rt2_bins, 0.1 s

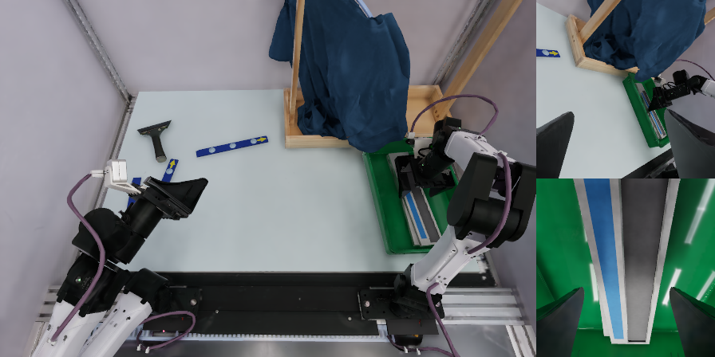R 305 -404 51, 14 3 -99, 8 -100 -2, 88. L 191 188 305, 90 -44 1, -31 -62 72, 88. Camera -126 11 858, 51 2 -86, 1 -100 -2

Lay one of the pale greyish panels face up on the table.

0 128 128 125 128 129 129 0 128 128 128 128 128 128 0
